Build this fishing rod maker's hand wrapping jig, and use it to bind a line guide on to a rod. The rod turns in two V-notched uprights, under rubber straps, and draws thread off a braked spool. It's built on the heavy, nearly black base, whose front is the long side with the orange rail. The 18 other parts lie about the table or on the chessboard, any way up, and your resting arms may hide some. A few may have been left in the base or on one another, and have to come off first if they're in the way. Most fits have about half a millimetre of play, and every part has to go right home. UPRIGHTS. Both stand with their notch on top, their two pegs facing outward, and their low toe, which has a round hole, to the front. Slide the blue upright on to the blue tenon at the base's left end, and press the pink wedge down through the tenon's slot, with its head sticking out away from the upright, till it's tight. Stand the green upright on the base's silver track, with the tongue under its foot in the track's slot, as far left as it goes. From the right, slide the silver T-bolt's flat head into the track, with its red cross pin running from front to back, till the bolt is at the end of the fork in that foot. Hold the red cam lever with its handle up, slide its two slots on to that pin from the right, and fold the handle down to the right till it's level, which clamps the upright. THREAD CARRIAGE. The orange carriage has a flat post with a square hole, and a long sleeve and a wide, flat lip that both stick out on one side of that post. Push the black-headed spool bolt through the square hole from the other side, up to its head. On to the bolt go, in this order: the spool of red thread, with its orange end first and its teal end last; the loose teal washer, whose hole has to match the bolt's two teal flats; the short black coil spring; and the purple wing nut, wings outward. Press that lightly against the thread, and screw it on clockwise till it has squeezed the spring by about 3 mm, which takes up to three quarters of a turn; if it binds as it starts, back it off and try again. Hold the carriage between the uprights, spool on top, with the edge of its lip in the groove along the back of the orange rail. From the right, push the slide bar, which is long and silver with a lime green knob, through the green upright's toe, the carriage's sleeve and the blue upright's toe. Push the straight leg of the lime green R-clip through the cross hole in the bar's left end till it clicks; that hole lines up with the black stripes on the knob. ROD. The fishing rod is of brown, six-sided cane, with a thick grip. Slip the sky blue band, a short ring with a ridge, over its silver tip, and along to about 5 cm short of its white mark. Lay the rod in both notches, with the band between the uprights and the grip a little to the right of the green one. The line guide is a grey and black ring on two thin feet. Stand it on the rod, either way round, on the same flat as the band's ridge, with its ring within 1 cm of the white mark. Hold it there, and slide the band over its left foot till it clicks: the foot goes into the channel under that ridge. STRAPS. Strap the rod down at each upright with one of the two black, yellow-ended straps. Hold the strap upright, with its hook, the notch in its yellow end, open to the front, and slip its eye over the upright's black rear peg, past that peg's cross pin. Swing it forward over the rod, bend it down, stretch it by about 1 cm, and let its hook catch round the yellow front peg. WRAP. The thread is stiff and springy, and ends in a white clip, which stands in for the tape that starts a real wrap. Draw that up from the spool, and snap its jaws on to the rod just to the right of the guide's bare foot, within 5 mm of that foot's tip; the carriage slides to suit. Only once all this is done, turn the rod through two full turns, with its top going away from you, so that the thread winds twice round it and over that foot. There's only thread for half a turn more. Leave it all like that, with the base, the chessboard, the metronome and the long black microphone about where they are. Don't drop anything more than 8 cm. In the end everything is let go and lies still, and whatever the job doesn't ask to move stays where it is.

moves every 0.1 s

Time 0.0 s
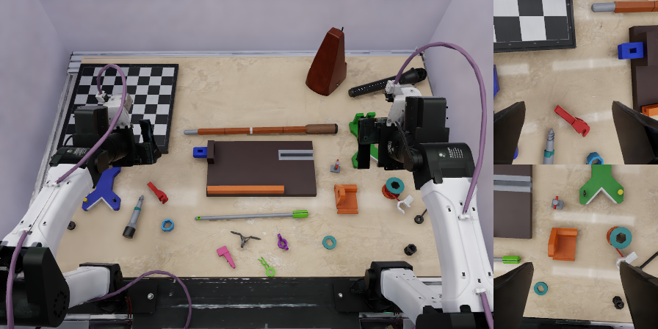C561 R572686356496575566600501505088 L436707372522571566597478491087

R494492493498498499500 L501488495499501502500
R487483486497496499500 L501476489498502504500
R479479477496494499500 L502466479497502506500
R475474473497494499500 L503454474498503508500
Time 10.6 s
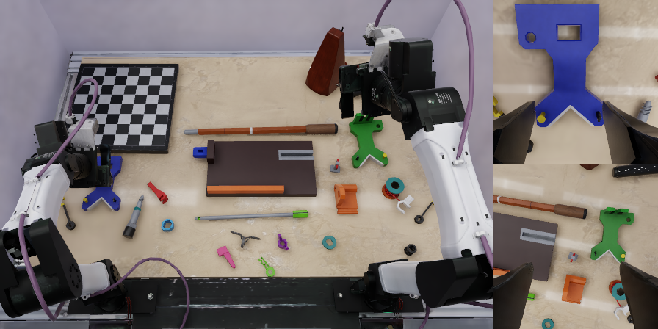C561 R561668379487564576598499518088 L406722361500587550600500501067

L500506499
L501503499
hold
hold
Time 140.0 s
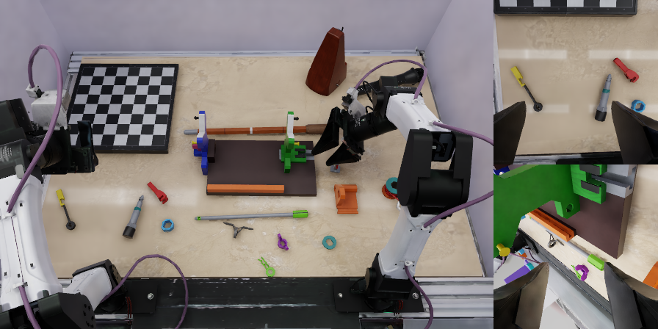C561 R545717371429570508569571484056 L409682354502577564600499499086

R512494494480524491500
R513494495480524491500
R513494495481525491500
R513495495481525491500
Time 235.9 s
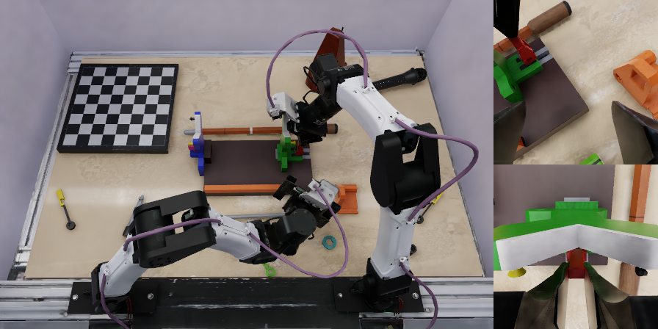C561 R533719385448586500499499600016 L540723354545519587585522452086

R504500503
R503500503
R502500502
R502500502
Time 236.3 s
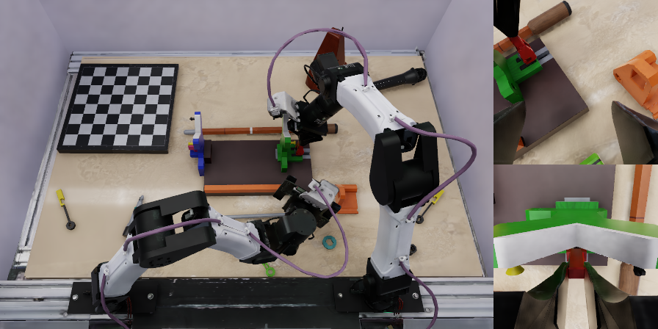C561 R533719385448585499499500600016 L540723354545519587585522452086

R502500502
R502500502
R502500502
R502500501
R502500501
R501500501
R501500501
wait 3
R499500499
R498499498500499500490
R497500498500500499490
R497501499
R497499500500501500490
hold
R497499499
R495499498500499500490
R495500498
R495500498500500499490
R493500498
R492500498500500500490
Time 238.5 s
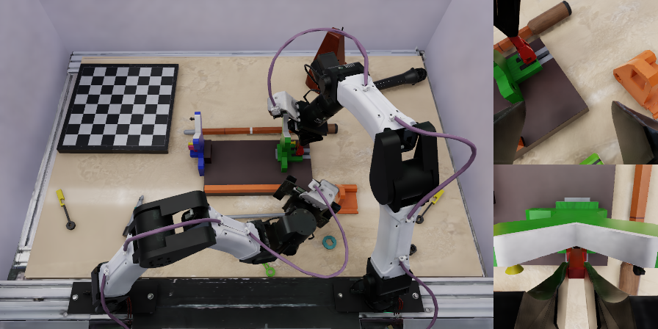C561 R533719385448585499499501600016 L540723354545519587585522452086

R491500498
R491501499
R491500499500501501490
R490499500500501502490
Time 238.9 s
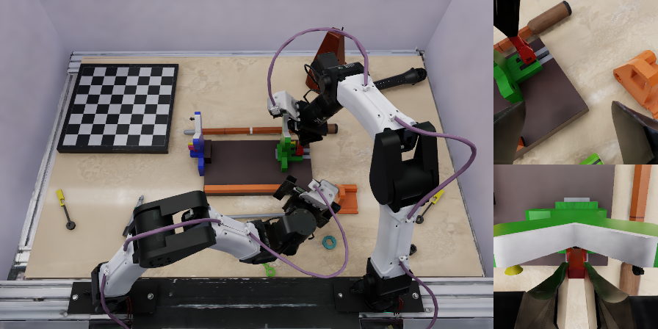C561 R533719385447585499500501600016 L540723354545519587585522452086

R490500499
R489500498500498501490
R489500498
R489500498
R490500498
R490500498
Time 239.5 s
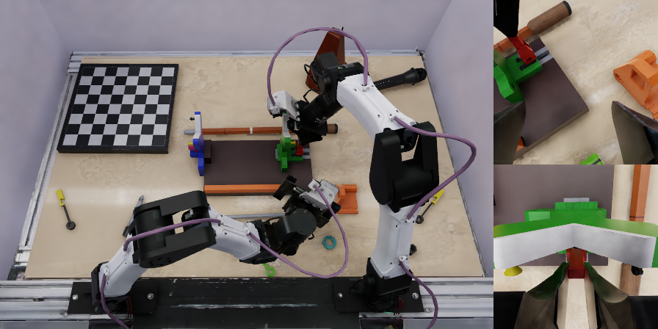C561 R533719385448585499500501600016 L540723354545519587585522452086

R490500498
R491500498
R492501498
R498501499
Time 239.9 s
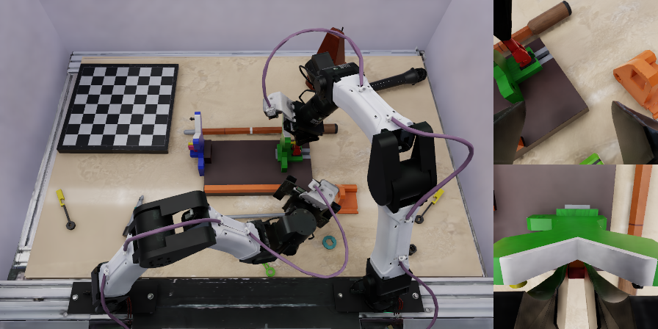C561 R531719385448586499498500600016 L540723354545519587585522452086

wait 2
R501500500500501506490
R504500501500501510490
R506500501500500517490
R508500500501499521490
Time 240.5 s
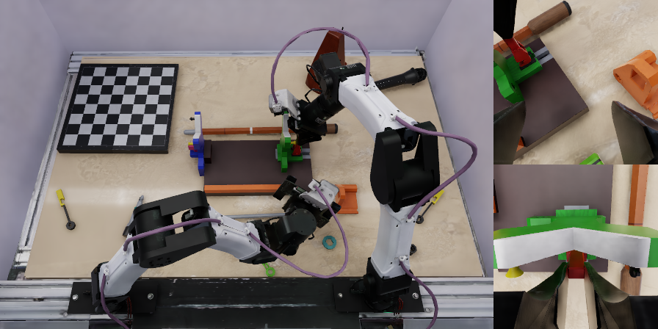C561 R532718386440580499501502600016 L540723354545519587585522452086

R508500499502498523490
R508501499503498523490
R508501499503497522490
R508502498504497522490
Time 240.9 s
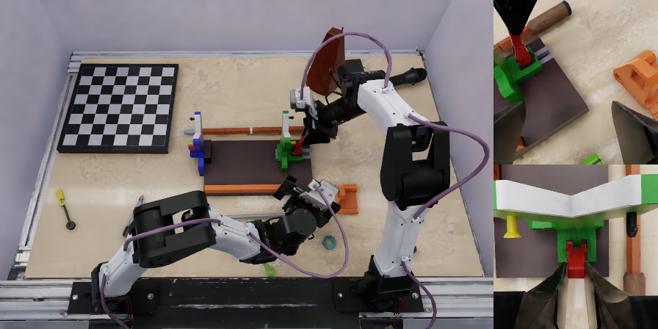C561 R535718386424565499501503600016 L540723354545519587585522452086

R508502498504497522490
R508502499503498524490
R508503499503498524490
R508503499503498524490
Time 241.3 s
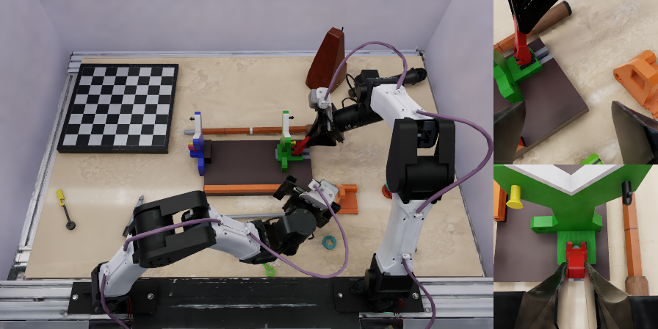C561 R537719386411546499501503600016 L540723354545519587585522452086

R508504498504499523490
R507504498504499522490
R504503498505498516490
R502501498505498509517
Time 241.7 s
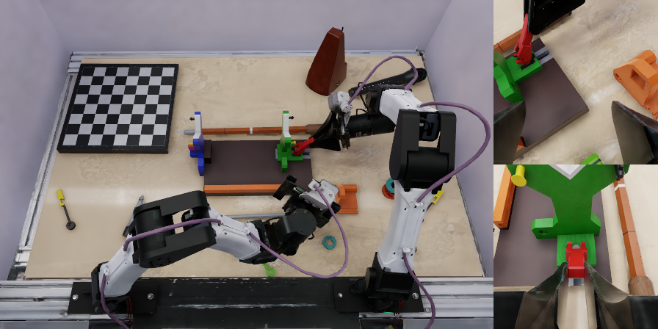C561 R539720386403525501502504600016 L540723354545519587585522452086

R499500499506497502517
R499499499506497499515
R502497499505499498500
R506496501504500498500
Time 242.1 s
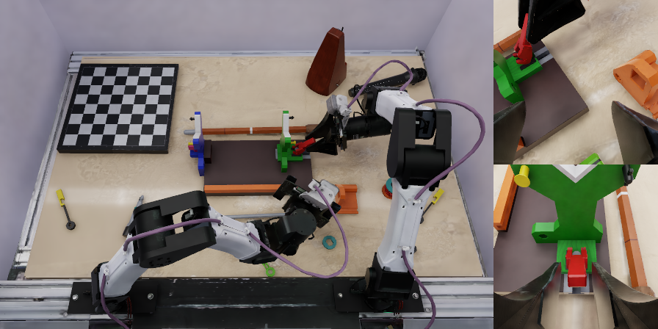C561 R537721385402522499499501600031 L540723354545519587585522452086

R506497500502500498500
R505497499
R504498499501500490500
R502500499500500483500
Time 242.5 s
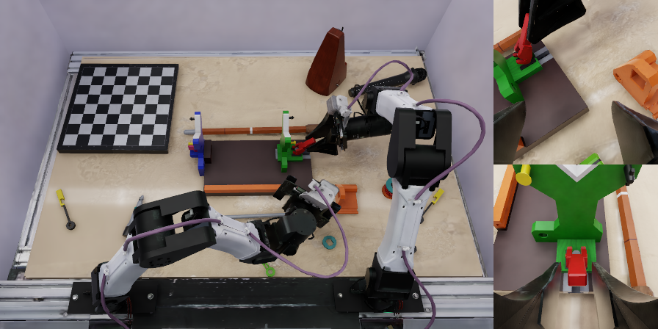C561 R537721385403522499498499600031 L540723354545519587585522452086

R502501499500500476500
R501502499500501473500
R500507499499501471500
R502512499498503471500
